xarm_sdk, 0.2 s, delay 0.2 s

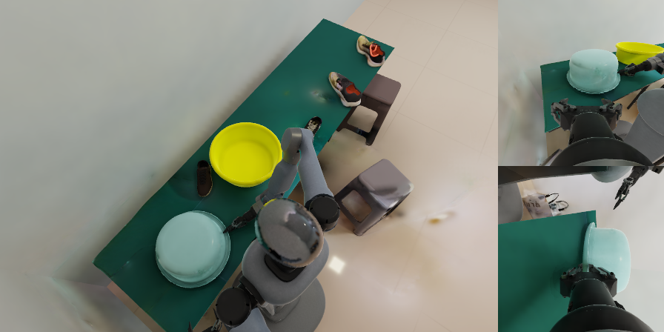R 303 25 29, 24 91 -34, 9 33 94, 17. L 92 334 124, 78 -21 -59, -27 -96 -1, 103. Camera -35 185 1388, 34 -33 -88, -69 -72 0
right.set_servo_cartesian([303.0, 25.3, 29.3, 109.9, -0.3, 165.2])
right.set_gripper_position(138)
left.set_servo_cartesian([91.7, 334.1, 123.9, -179.4, -53.7, -16.1])
left.set_gripper_position(850)

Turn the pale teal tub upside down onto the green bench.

right.set_servo_cartesian([301.8, 21.7, 24.4, 111.0, -0.5, 165.0])
right.set_gripper_position(0)
left.set_servo_cartesian([91.4, 334.0, 123.7, -179.4, -53.6, -16.1])
